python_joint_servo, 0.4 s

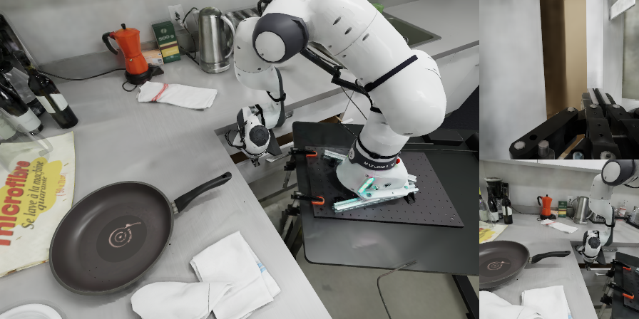R joints -16 57 -11 -120 -128 161 82, 360 -241 215, 7 -46 -89, -41 80 -44, 5. Camera 360 507 1100, 5 -64 -77, -100 -7 0
arm.servo_j([-0.277, 1.001, -0.194, -2.094, -2.242, 2.813, 1.437])
arm.gripper.move(0.005)

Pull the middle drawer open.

arm.servo_j([-0.313, 1.017, -0.153, -2.057, -2.360, 2.692, 1.553])
arm.gripper.move(0.000)
